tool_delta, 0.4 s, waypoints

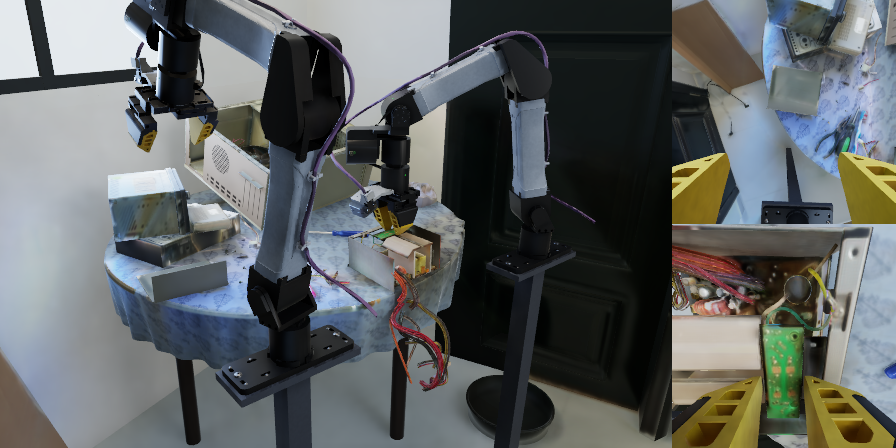R 118 404 1058, 0 100 0, -61 0 79, 26. L -272 183 883, -27 89 35, 77 -2 64, 75. Camera 490, 0 35 94, 100 0 0

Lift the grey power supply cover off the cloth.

R507510453502507503514 L481506563512487451462
